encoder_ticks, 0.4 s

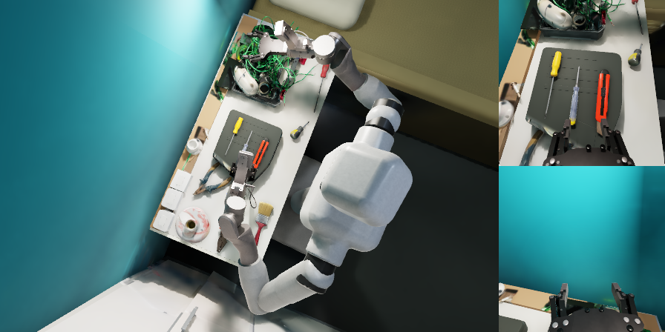R joints -14 30 29 -125 26 41 25, 470 -342 252, 93 25 -28, 26 -96 3, 70. L joints -15 36 31 -128 8 60 -67, 314 17 123, 13 -65 -75, -98 -19 0, 48. Camera 233 152 1397, 5 -11 -99, -90 -43 0
1887,2390,2373,630,2344,2517,2337,70,1873,2452,2403,597,2136,2731,1286,48

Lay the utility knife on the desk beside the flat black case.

1887,2390,2373,630,2344,2517,2337,70,1730,2468,2565,608,2074,2748,1307,42
